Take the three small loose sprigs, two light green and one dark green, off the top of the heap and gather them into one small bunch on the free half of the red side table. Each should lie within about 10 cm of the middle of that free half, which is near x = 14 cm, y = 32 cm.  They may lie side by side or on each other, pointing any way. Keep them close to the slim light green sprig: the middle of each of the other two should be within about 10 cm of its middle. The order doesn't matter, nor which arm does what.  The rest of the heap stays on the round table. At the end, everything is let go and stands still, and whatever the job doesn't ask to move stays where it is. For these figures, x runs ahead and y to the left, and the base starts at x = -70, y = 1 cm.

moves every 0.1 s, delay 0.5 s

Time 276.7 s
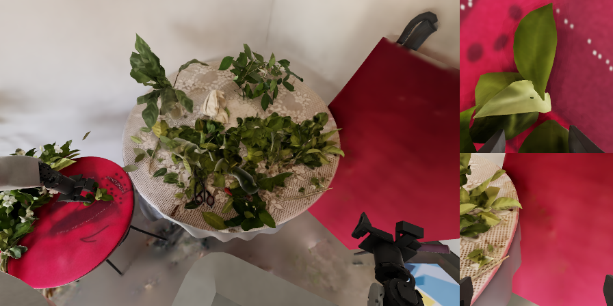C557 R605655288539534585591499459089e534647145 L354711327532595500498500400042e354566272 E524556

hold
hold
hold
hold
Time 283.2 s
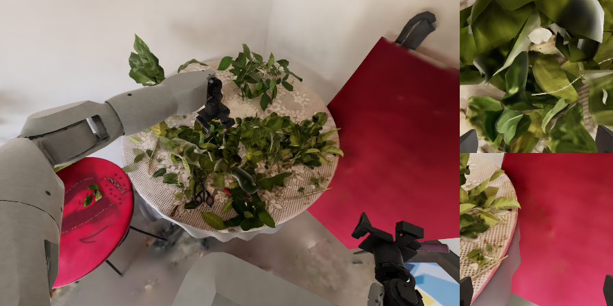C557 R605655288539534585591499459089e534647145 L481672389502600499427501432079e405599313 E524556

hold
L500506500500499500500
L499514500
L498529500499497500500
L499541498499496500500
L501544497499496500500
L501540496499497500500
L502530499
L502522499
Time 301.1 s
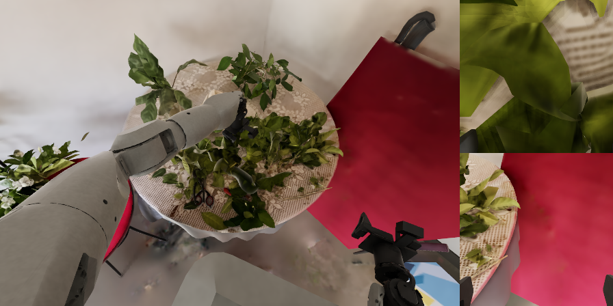C557 R605655288539534585591499459089e534647145 L504702397502600499440501420079e442616313 E524556

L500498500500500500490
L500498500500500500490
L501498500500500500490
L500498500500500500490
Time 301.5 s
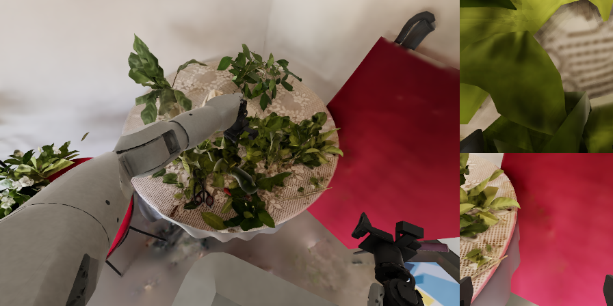C557 R605655288539534585591499459089e534647145 L505703397502600499441500420068e444616313 E524556

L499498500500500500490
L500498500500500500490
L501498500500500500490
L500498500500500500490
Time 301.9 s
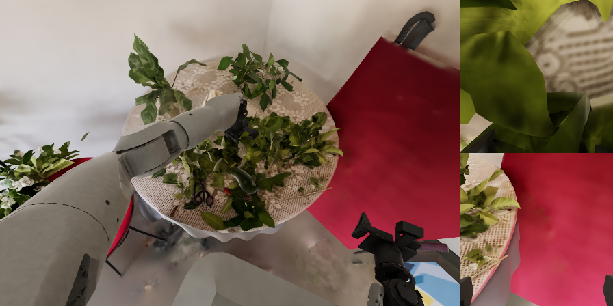C557 R605655288539534585591499459089e534647145 L505703397502600499441500420052e444616313 E524556

L499499500500500500495
L500499500500500500495
L501498500500500500495
L500498500500500500505
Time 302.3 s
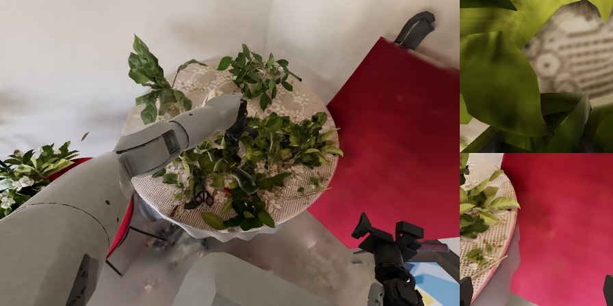C557 R605655288539534585591499459089e534647145 L505703397502600499441500420042e444616313 E524556

hold
hold
hold
hold
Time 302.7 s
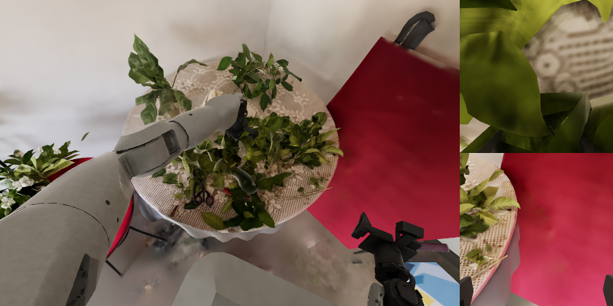C557 R605655288539534585591499459089e534647145 L505703397502600499440500420042e443616313 E524556

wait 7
L500489500
L500479500
L498457500
L494440501
L476440491
L458449481501497499500
L439468466500493500500e419488481
L424486453499490502500e412488471
L418495446498489502500e409485464
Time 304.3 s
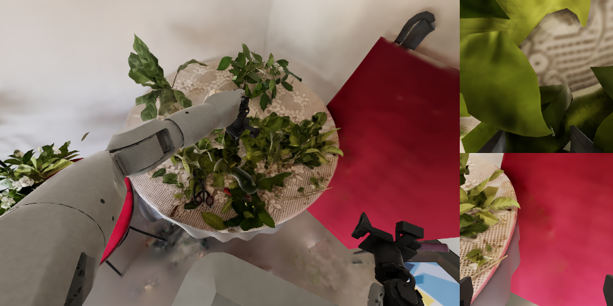C557 R605655288539534585591499459089e534647145 L505694394501600497439498420042e437614314 E524556

L414496443499489501500e407478459
L415495444500490501500e410472456
L431497455500492501500e429475464
L430498453499492502500e431470463
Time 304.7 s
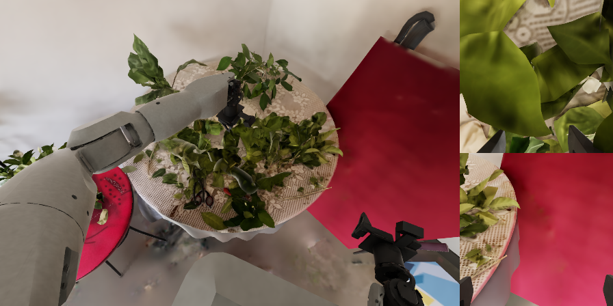C557 R605655288539534585591499459089e534647145 L495676390504600500443503418042e418609312 E524556

L446500463499494502500e449474471
L446501464499494502500e452470471
L461501475499496501500
L460501475499496501500
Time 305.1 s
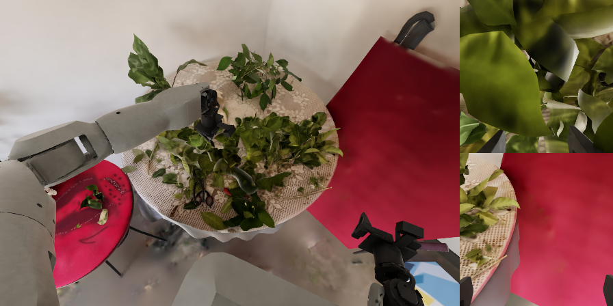C557 R605655288539534585591499459089e534647145 L475676376504600500451501413042e396606302 E524556

L472500481500496500500
L464498476500496501500
L467500481500496502500
L462501475499496502500
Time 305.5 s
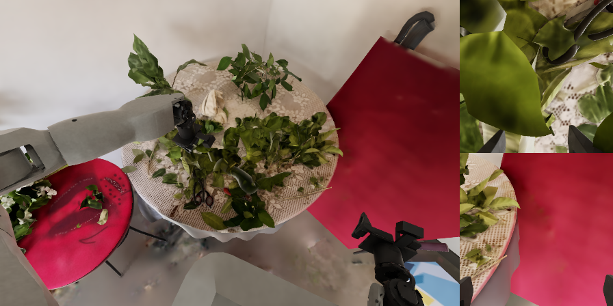C557 R605655288539534585591499459089e534647145 L457676362503600499458500409042e378597291 E524556

L469500480499497501500
L465498477499496501500
L467499481500496501500
L463499475499496501500
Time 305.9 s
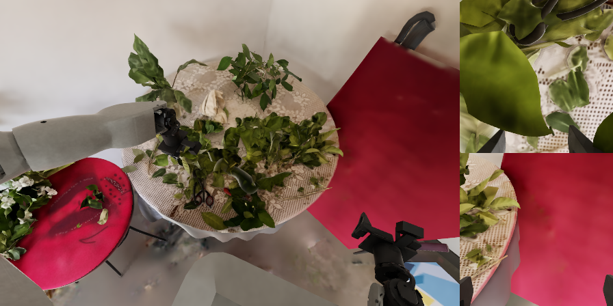C557 R605655288539534585591499459089e534647145 L445676354504600500463501407042e368587285 E524556

L468499479500497501500
L463499476499497502500
L467499480499497501500
L463498475499496501500
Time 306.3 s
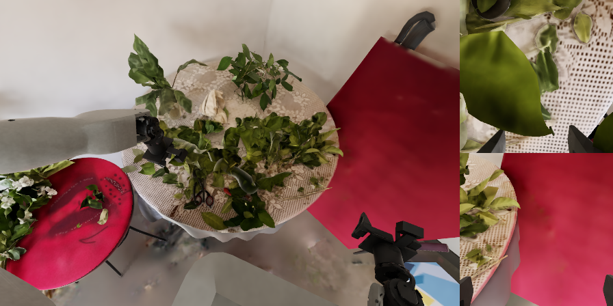C557 R605655288539534585591499459089e534647145 L434676346504600500467501405042e360575280 E524556

L469497482500497501500
L461497475499496502500
L471497482500497500500
L459497473499495501500
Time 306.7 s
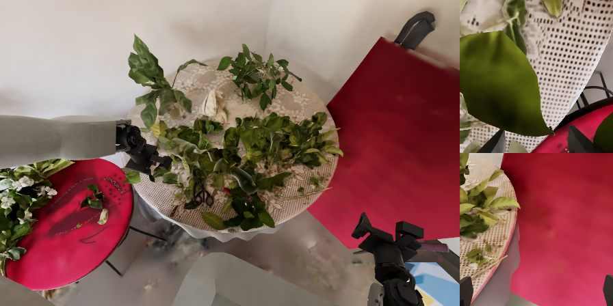C557 R605655288539534585591499459089e534647145 L422677338504600500472501404042e356560277 E524556

L448497468500494501500
L439496459499493501500e507447497
L435497460500493502500e509453499
L434500459500492501500e508462498
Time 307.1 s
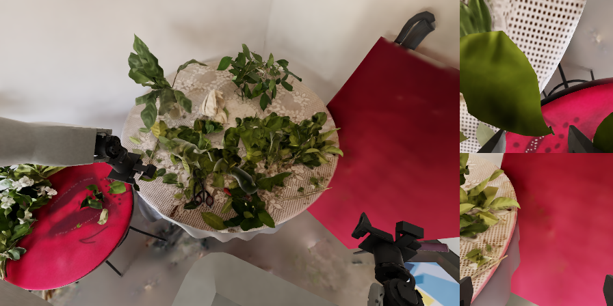C557 R605655288539534585591499459089e534647145 L409677329504600500478501403042e354545274 E524556

L433507454497490502500
L442511465500490502500
L458521475501495500500
L465529478
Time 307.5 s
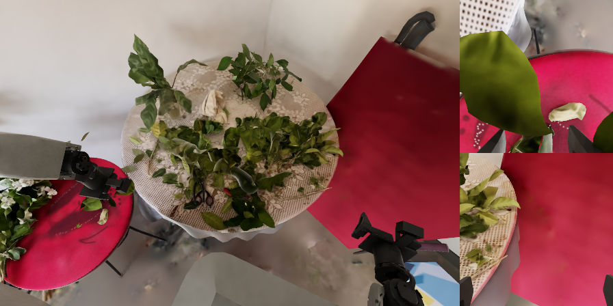C557 R605655288539534585591499459089e534647145 L391678316505600501485502401042e355531271 E524556

L482543488
L494552492
L504548496
L505540498
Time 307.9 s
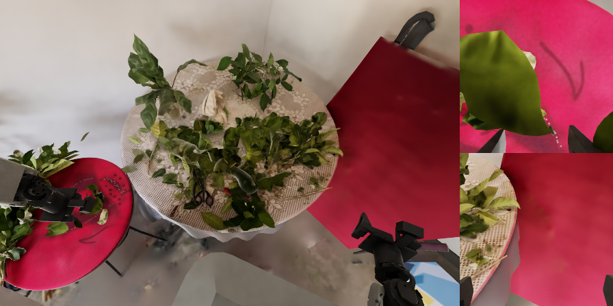C557 R605655288539534585591499459089e534647145 L367682298503600500498500400042e356524270 E524556

L502527498
L498520501
L498514501
L499513501
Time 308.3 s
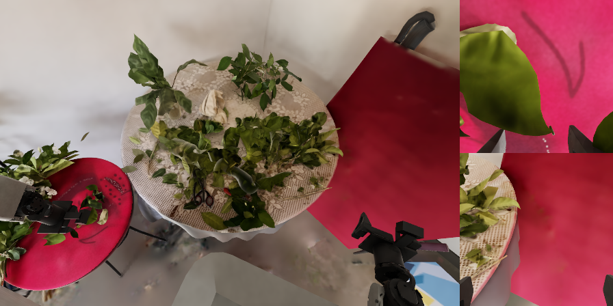C557 R605655288539534585591499459089e534647145 L359698294503600500498500400042e353537271 E524556

L500507499500500501515
L500502499500500500515
L499499500500500500510
L498498501
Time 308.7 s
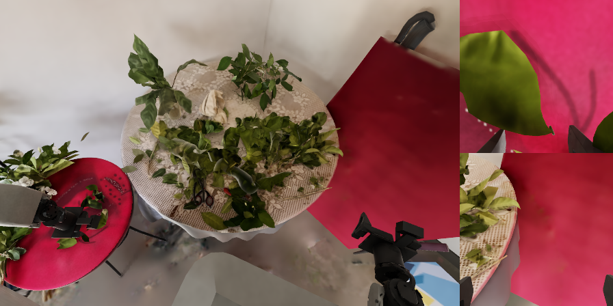C557 R605655288539534585591499459089e534647145 L361709294505600500498500400042e352548270 E524556

L499498501
L499498501
L500498501
hold
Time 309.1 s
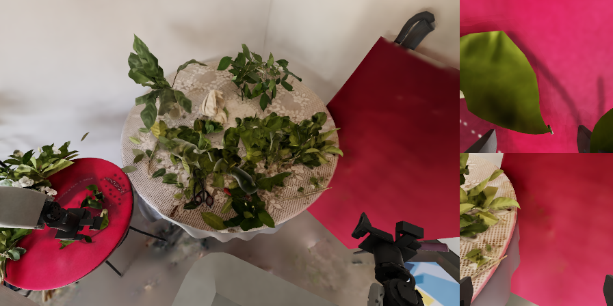C557 R605655288539534585591499459089e534647145 L361712294504600500499500400054e352552270 E524556

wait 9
L500490500
L500482500
L498463501
L497469502
L496461503
L498474502
L500462506500500500530
L498471508500499500530
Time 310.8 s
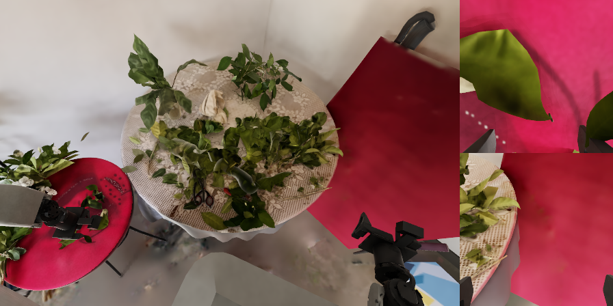C557 R605655288539534585591499459089e534647145 L361708294504600500498500400055e352547270 E524556

L498459511500499500517
L498470511
L499467513
L498463515
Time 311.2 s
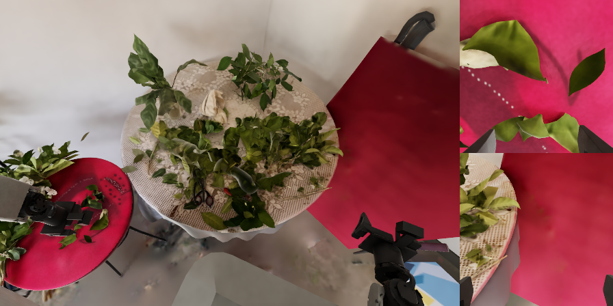C557 R605655288539534585591499459089e534647145 L360696294503600500497500400061e354534271 E524556

L499468512
L497475512e509477502
L499489505e505489504
L500496499
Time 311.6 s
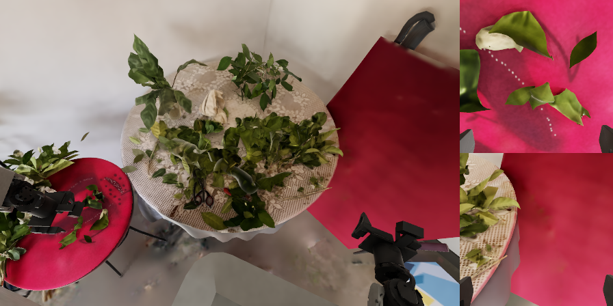C557 R605655288539534585591499459089e534647145 L359683297503600499498499400084e356523271 E524556

L501500495
L501500497
hold
hold
